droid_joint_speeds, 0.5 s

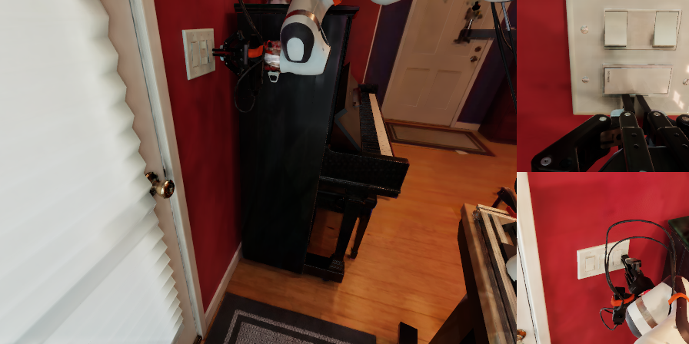R joints -15 40 1 -76 137 143 -53, 904 -158 382, 98 19 0, 0 0 100, 9. Camera 359 548 473, 41 -75 -52, -87 -49 3

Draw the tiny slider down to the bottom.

[0.00, 0.01, 0.00, 0.01, -0.04, 0.04, 0.05, 0.89]
